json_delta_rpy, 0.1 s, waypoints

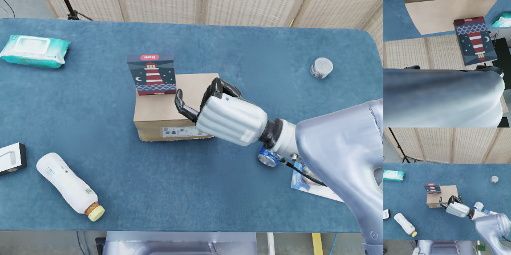R 411 -38 308, 80 24 -55, -16 97 19, 95, tips -15 79 127, -23 162 129, -26 82 77, -42 82 68, -57 81 56. L 324 522 96, 19 -58 -79, 91 41 -8, 87, tips 9 77 129, 23 154 139, 34 77 102, 40 80 69, 56 80 59. Camera 148 7 758, 38 -3 -92, 2 -100 4

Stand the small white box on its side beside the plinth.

{"right": {"position": {"x": -8.6, "y": -37.0, "z": -10.4}, "rotation": {"roll": 3.3, "pitch": 3.4, "yaw": -2.6}, "grip": 1.00, "thumb": {"thumb_x": 0.1, "thumb_y": 0.6, "thumb_z": -0.3}, "index": {"index_x": -0.1, "index_y": -0.9, "index_z": 0.3}}, "left": {"position": {"x": -2.2, "y": 9.3, "z": -18.5}, "rotation": {"roll": 1.4, "pitch": -1.4, "yaw": -0.8}, "grip": 0.88, "index": {"index_x": 0.1, "index_y": -0.5, "index_z": 0.1}}}
